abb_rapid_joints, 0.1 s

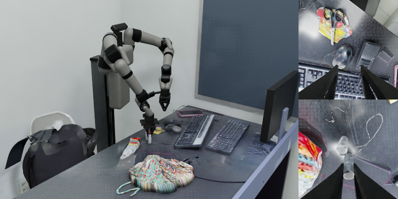R joints -79 54 -117 -97 -6 6 -32, 301 -263 51, 2 0 -100, 85 53 1, 17. L joints -72 26 -89 -107 -24 0 -68, 325 -41 141, 0 0 -100, -22 98 0, 40. Camera 833 -1713 839, -32 88 -34, 94 35 0
T_ROB_R: MoveAbsJ [-78.9,53.8,-117.5,-96.7,-5.9,5.7,-31.9], vmax, fine, tool0;
T_ROB_R: g_MoveTo 16.7;
T_ROB_L: MoveAbsJ [-72.2,26.1,-89.1,-107.4,-24.0,0.2,-67.5], vmax, fine, tool0;
T_ROB_L: g_MoveTo 39.6;

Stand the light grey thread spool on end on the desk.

T_ROB_R: MoveAbsJ [-78.7,53.9,-117.5,-96.5,-5.7,5.2,-32.3], vmax, fine, tool0;
T_ROB_R: g_MoveTo 2.1;
T_ROB_L: MoveAbsJ [-72.2,26.3,-89.0,-107.4,-23.9,-0.1,-67.6], vmax, fine, tool0;
T_ROB_L: g_MoveTo 39.9;
